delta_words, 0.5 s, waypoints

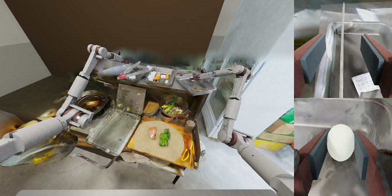R 379 386 741, -29 56 77, 94 0 35, 29. L -178 278 827, 35 48 81, 92 1 -40, 42. Base. Head 0 38. Camera 787, 0 62 78, 100 0 0

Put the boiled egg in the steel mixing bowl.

R left 1 up 80 away 1 tipaway 1 close 4 L right 0 tipaway 0 open 1 B500500500 E500499
